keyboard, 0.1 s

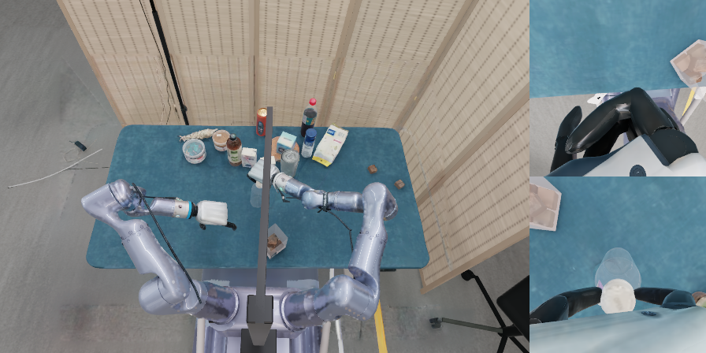R 2 1102 593, -14 99 -9, -81 -6 59, 31, tips -10 97 113, -24 125 139, -27 79 86, -39 82 70, -56 79 65. L -146 1102 414, 3 97 -25, 100 -5 -5, 95, tips 14 76 133, 26 158 138, 30 80 88, 41 82 68, 57 79 64. Camera 1289, 2 87 50, 100 -2 0

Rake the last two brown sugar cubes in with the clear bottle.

R> d7 w1 e1 x31 L> z6
